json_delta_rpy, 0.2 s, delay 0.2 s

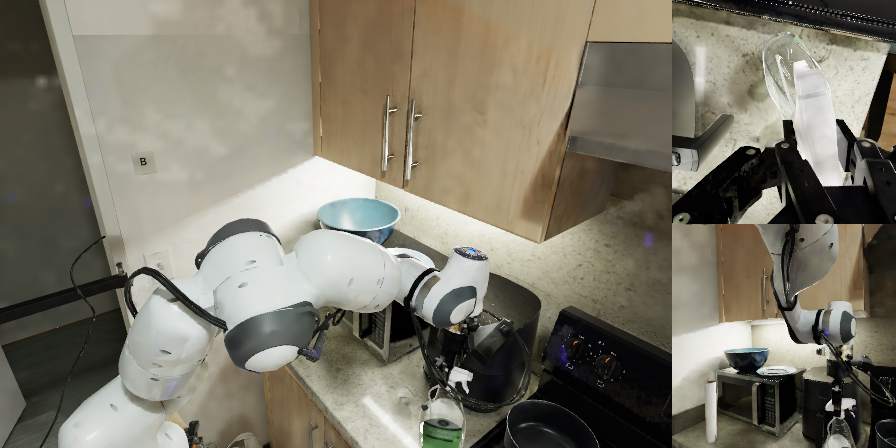R 570 -264 249, 1 3 -100, -100 -1 -1, 32. Camera -134 -590 986, 65 64 -42, 70 -71 0

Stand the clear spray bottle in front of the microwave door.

{"arm": {"position": {"x": -0.5, "y": 0.6, "z": -0.4}, "grip": 0.00}}
